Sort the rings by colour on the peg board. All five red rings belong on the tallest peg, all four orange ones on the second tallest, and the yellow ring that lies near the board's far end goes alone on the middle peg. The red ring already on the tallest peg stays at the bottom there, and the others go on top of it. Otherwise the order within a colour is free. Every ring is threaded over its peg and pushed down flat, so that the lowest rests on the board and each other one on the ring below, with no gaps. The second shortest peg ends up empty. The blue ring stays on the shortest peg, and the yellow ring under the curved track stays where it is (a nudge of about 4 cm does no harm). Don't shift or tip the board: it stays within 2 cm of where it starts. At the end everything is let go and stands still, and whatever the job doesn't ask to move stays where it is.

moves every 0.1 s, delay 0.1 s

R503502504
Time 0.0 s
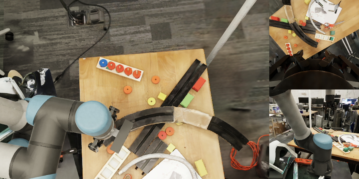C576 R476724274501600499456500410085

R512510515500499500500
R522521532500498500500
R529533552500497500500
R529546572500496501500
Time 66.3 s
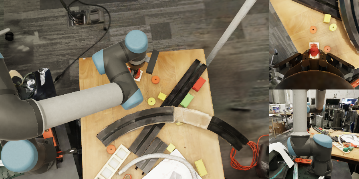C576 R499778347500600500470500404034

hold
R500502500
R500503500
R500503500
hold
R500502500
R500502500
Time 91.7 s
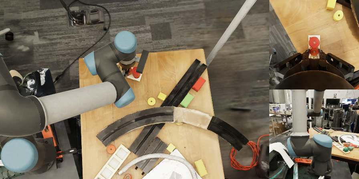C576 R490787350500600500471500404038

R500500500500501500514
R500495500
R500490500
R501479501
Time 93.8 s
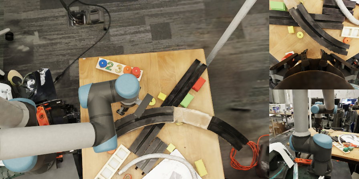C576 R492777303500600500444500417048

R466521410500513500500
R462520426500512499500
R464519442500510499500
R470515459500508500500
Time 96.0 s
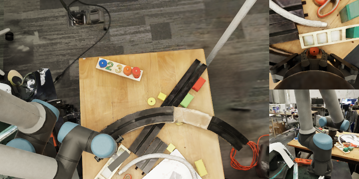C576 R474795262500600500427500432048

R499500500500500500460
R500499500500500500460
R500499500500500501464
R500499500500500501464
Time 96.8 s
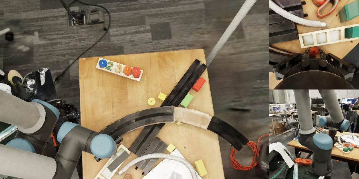C576 R473795262500600500427500432036

R493488493
R496466496
R499448498
R504441513500492500490
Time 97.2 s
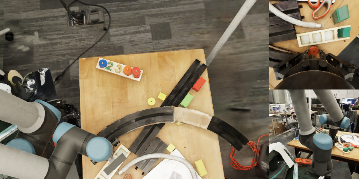C576 R471787260500600500427500432036

R507449527500484500490
R506470523500486500490
R504487509500494499490
hold
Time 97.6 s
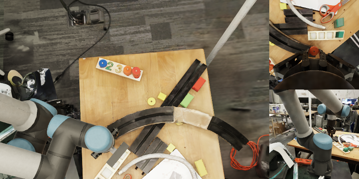C576 R473772266500600500437500422036

hold
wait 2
R503498503
R511496513500497500490
R523493528500494500490
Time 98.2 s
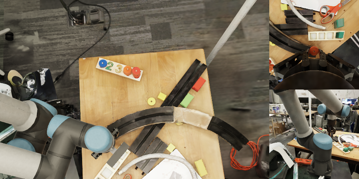C576 R473772267500600500437500422036

R534492545500491500490
R540494563500489500490
R540498581500488500490
R536503596500487500490
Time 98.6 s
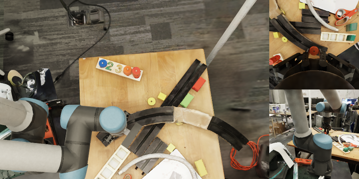C576 R485769285500600500447500415036

R527509608500487500490
R516515613500486500490
R503519611500488500490
R493520598500489500490
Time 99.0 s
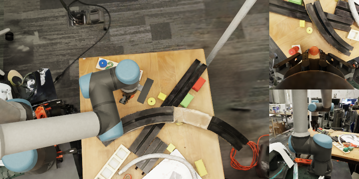C576 R493773324500600500462500408036

R489518578500492500490
R491512550500495500490
R496506523
R499502506
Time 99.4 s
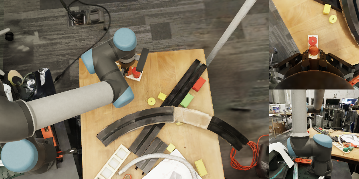C576 R489778349500600500471500404036

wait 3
R500503501
R500505501
R500506501
R499506500
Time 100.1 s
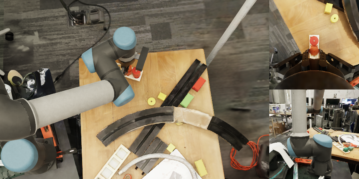C576 R490779350500600500471500404036

R499505500
R499506500
R500506500
R500506499
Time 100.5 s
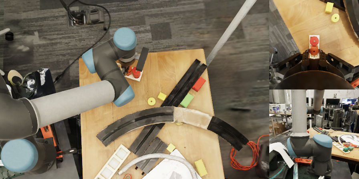C576 R490781350500600500471501404036

R499504499
R499504499
R499504499
R499504499
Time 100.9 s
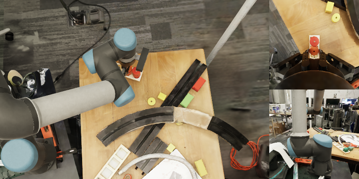C576 R490782350500600500471501404036

R498504499
R499504499
R499504499
R499504499
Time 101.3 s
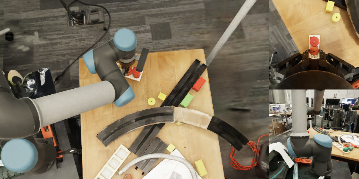C576 R490782350500600500471501404036

R499504499
R499504499
R499504499
R499505499
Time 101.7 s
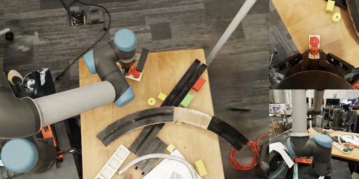C576 R490783350500600500471501404036

R499505499
R499505499
R499504499
R498503499
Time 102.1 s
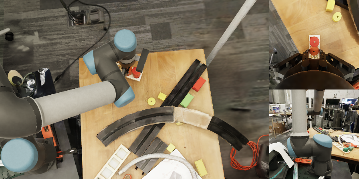C576 R490784350500600500471501404036

R498502499
R499502499
hold
hold
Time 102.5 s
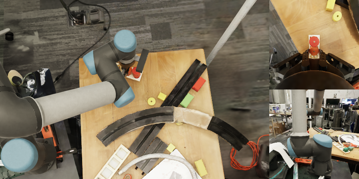C576 R490784350500600500471500404036

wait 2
R500500500500500500514
R500500500500500500514
R500500500500500500514
R500499500500500500509
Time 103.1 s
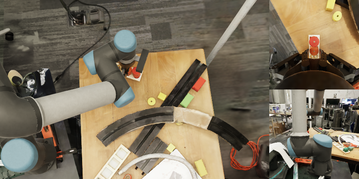C576 R490785350500600500471500404046

R500495500
R500490500
R500485500
R501482501
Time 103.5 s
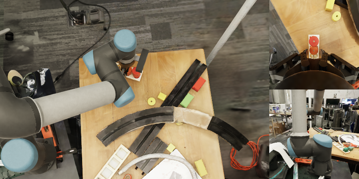C576 R489783350500600500471500404050

R509472491500508499500
R518462481500516499500
R516470483500514499500
R508485493500506500500
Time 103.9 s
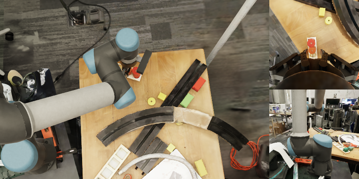C576 R492774346500600500460500408050

R502496500
R502497501
R502497501
R501497501
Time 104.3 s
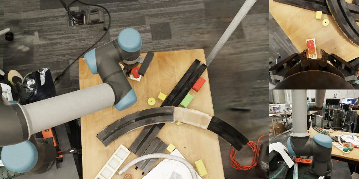C576 R493772345499600500458499409050

R501498500
hold
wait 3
R501500499500502500500
R505503495500507500500
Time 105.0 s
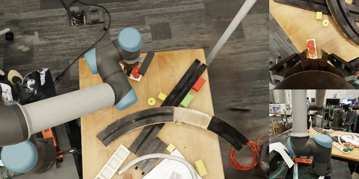C576 R494772345500600500457500410050

R511506490500514500500
R517511483500521500500
R521515478500527500500
R523518474500532500500
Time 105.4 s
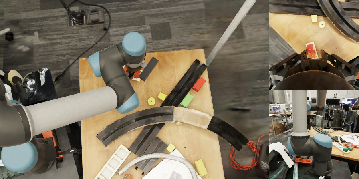C576 R498773341500600500441500419050

R524520471500535500500
R524521468500537501500
R523522466500538501500
R521521466500537501500
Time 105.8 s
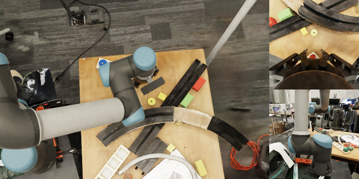C576 R508779331501600500412501453050

R519521468500535501500
R516519470500531501500
R512517474500527501500
R508513480500520500500
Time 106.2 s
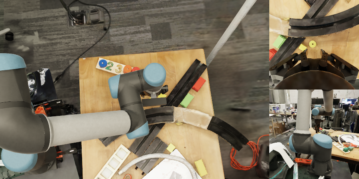C576 R516785320500600500400500494050

R504510488500512501500
R501507494500505501500
R498505498
R498503499
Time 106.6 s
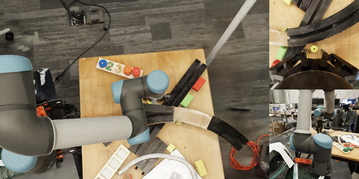C576 R518787315500600500400500508050

R498503500
R498503500
R498503500
R499502500
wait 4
R500505500
R500513500
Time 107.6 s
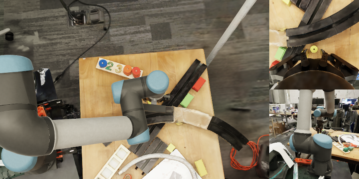C576 R517788315500600500400500508050

R500516500
R500511500
R500504500
hold
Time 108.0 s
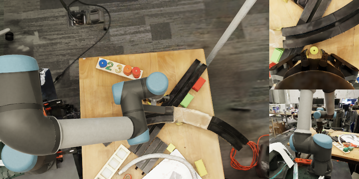C576 R518792315500600500400500508050

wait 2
R499504500
R500508500
R500508500
R500506500
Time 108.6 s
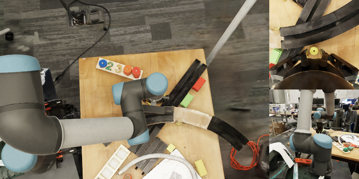C576 R517794315500600500400500508050

R500503500
R500503500
hold
R500500500
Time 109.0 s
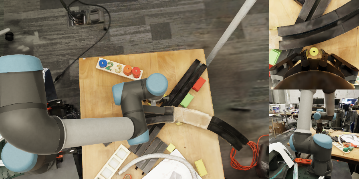C576 R517795315500600500400500508050

R500499500500500500460
R500499500500500500460
R500498500500500500460
R500498500500500500466
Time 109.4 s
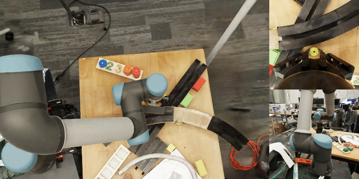C576 R517796315500600500400500508034

R500498500500500500466
R501497500500500499466
R501490500
R501484500
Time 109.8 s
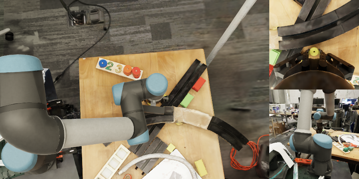C576 R517795315500600500400500508034

R500464500
R501448500
R492441510500492500490
R482448521500484500490
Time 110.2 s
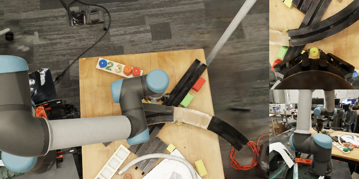C576 R517782316500600500400500508034

R484470518500486500490
R494486508500494499490
R501498501
R501499501
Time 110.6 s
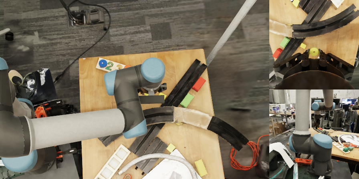C576 R512772320500600500400500495034

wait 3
R499500503500498500490
R494502510500491500490
R486505520500482500490
R478508530500472500490
R471510537500465500490
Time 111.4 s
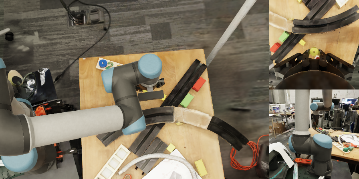C576 R509772325500600500402500480034

R466512540500460500490
R461513541499458500490
R459514540499457501490
R458513538499458501490
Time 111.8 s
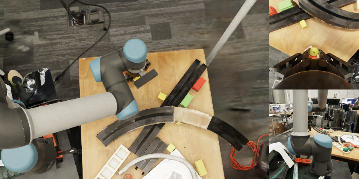C576 R497776339501600500424501435034

R461512533500461501490
R465511527500467500490
R472509520500474500490
R481507512500484501490
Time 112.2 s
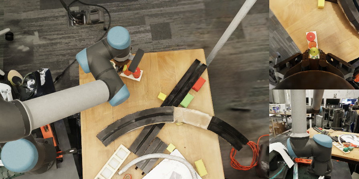C576 R484779351501600500461500408034

R491504505500493501490
R497503501
R498502500
R498503499
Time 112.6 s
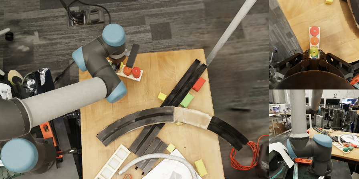C576 R480780353500600500471501404034

R498502499
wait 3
R500505500
R500509500
R500508500
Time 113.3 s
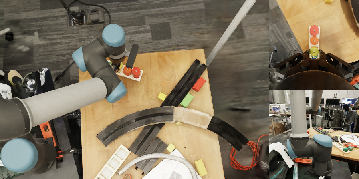C576 R480781353500600500471500404034

R500507500
R501507500
R501507499
R501504499
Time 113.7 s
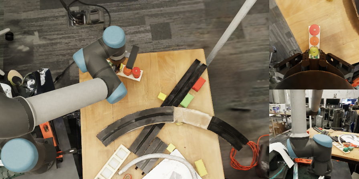C576 R480784353500600500471500404034

R500503499
R501503500
R501503500
R501502500
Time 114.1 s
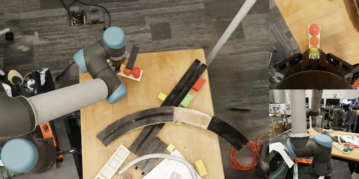C576 R480785353500600500471500404034

R501502500
hold
R500502500
R500502500
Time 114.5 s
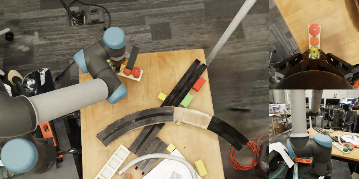C576 R480785353500600500471500404034

R500503499
R500503499
R500505500
R501506500
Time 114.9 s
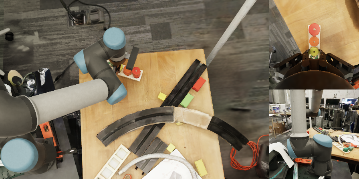C576 R480786353500600500471500404034

R501507500
R500506499
R500505500
R500504500
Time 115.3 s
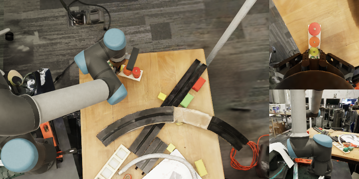C576 R480788353500600500471500404034

R501504500
R501504500
R500504500
R500503499
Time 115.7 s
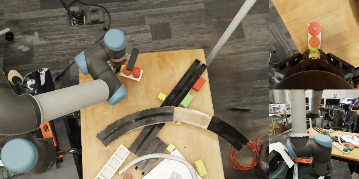C576 R480790353500600500471500404034

R500503499
R501503500
R501504500
R501503500
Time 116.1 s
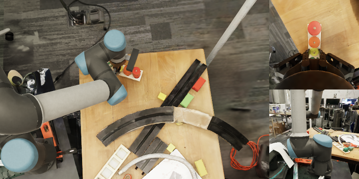C576 R480791353500600500471500404034

R501503500
R500503500
R500503500
R500503500
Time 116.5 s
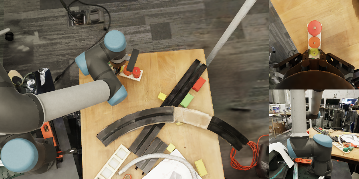C576 R480792353500600500471500404034

R501502500
hold
hold
hold
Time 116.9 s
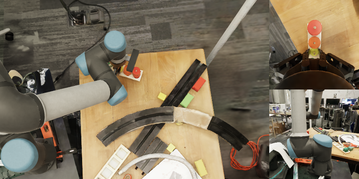C576 R480792353500600500471500404034

hold
R500500500500500500516
R500500500500500500516
R500500500500500500516
R500499500500500500510
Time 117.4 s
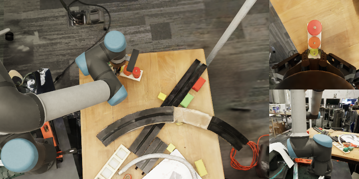C576 R480792353500600500471500404045

R500495500
R500490500
R501472500500500500535
R501457500500500499535
